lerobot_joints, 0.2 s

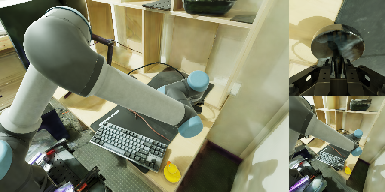R joints -222 -49 88 -143 -65 122, 711 -312 106, 45 16 -88, -34 94 0, 19. Camera 106 -467 668, 61 45 -65, 60 -80 0
{"j1.pos": -221.6, "j2.pos": -49.3, "j3.pos": 87.6, "j4.pos": -143.0, "j5.pos": -65.0, "j6.pos": 121.7, "grip.pos": 22}

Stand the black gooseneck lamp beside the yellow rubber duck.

{"j1.pos": -221.7, "j2.pos": -49.3, "j3.pos": 87.8, "j4.pos": -143.3, "j5.pos": -65.1, "j6.pos": 121.9, "grip.pos": 0}
